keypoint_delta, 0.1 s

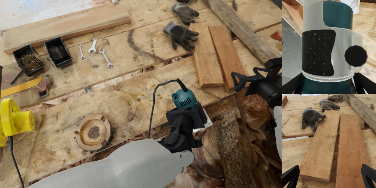R 401 497 326, -18 40 90, 98 -1 20, 89. L 171 518 192, 39 54 75, -80 60 -1, 71. Camera 678, 0 90 43, 100 0 0

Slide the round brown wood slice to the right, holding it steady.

R474501487490510488487507501 L489484500526460516463514508
